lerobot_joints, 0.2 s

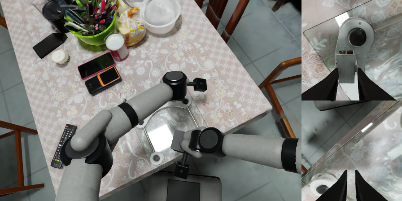R joints -73 16 -103 -94 -23 0 -53, 315 30 46, 0 -1 -100, 18 98 -1, 11. L joints -57 17 -71 -68 -1 46 -60, 500 86 54, -5 -2 -100, -99 -11 5, 26. Camera 240 70 809, 29 14 -95, 11 -99 -11
{"right_j1.pos": -73.1, "right_j2.pos": 16.4, "right_j3.pos": -103.3, "right_j4.pos": -94.4, "right_j5.pos": -22.9, "right_j6.pos": 0.3, "right_j7.pos": -53.0, "right_grip.pos": 13, "left_j1.pos": -56.9, "left_j2.pos": 16.8, "left_j3.pos": -70.7, "left_j4.pos": -68.3, "left_j5.pos": -0.8, "left_j6.pos": 45.7, "left_j7.pos": -60.4, "left_grip.pos": 29}

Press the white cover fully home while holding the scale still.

{"right_j1.pos": -73.0, "right_j2.pos": 16.0, "right_j3.pos": -103.1, "right_j4.pos": -94.3, "right_j5.pos": -22.9, "right_j6.pos": 0.2, "right_j7.pos": -52.9, "right_grip.pos": 13, "left_j1.pos": -56.7, "left_j2.pos": 16.5, "left_j3.pos": -70.7, "left_j4.pos": -67.8, "left_j5.pos": -0.9, "left_j6.pos": 46.4, "left_j7.pos": -60.3, "left_grip.pos": 24}
